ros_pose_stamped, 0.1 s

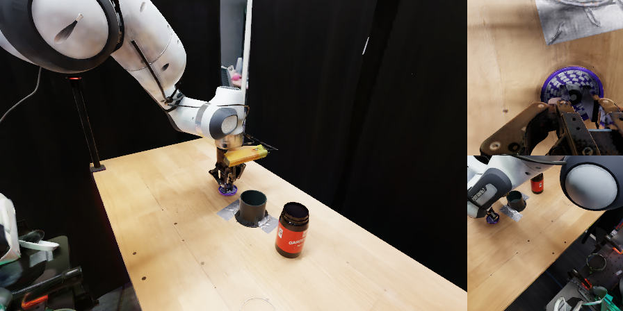R 666 252 15, 0 -1 -100, -100 1 0, 18. Camera 307 -316 487, 49 74 -46, 84 -54 4
pose: {position: {x: 0.6657, y: 0.2517, z: 0.0150}, orientation: {x: 0.705, y: -0.709, z: 0.004, w: 0.003}}
gripper: {position: 0.0176}

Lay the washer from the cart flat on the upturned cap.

pose: {position: {x: 0.6618, y: 0.2529, z: 0.0222}, orientation: {x: 0.705, y: -0.709, z: -0.002, w: 0.000}}
gripper: {position: 0.0326}
